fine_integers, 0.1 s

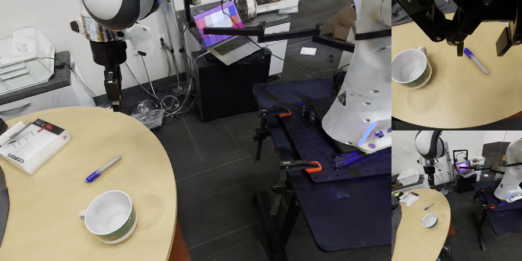R 618 -77 263, 16 11 -98, 12 -99 -10, 51. Camera 421 454 645, 1 -71 -70, -99 9 -11
61765,-7675,26298,-30219,-1653,-2512,5054

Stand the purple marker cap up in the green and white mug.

66845,-7492,22985,-30079,-3512,-2391,4975
